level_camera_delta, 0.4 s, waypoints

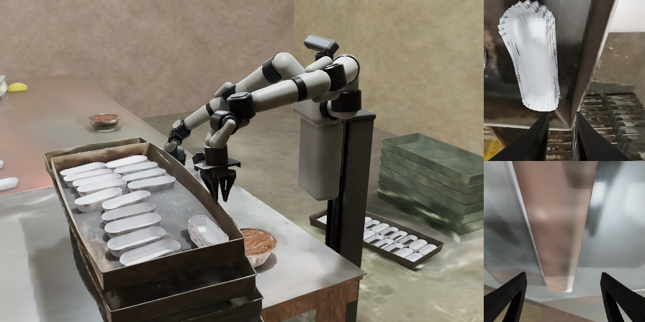R -297 870 2283, 5 90 43, -100 4 3, 65. L -55 562 1267, 7 99 -12, 87 0 49, 23. Camera 914, 0 34 94, 100 0 0

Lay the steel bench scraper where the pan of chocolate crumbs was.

R502521498500501499499 L500500500500500500501
